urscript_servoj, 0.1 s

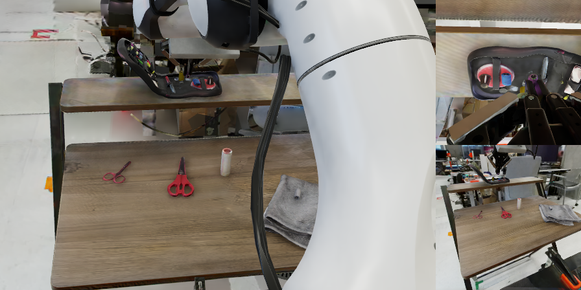R joints 16 48 -8 -76 7 150 2, 839 148 199, 43 6 -90, -9 100 2, 7. Camera -254 204 704, 83 -10 -54, -9 -99 5
servoj([0.2828, 0.8343, -0.1401, -1.3250, 0.1246, 2.6111, 0.0287])
rq_move(235)

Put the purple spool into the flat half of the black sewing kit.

servoj([0.2710, 1.0301, -0.1505, -1.0058, 0.1073, 2.4845, 0.0496])
rq_move(255)
